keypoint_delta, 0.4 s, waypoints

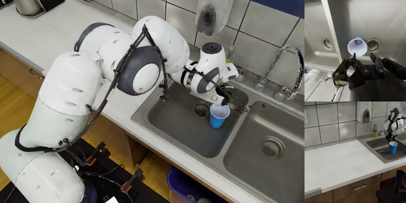R 299 877 599, 28 96 2, -79 22 58, 59. Camera 1098, 0 83 56, 100 0 0

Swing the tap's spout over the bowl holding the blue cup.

R536416419521493536521484553
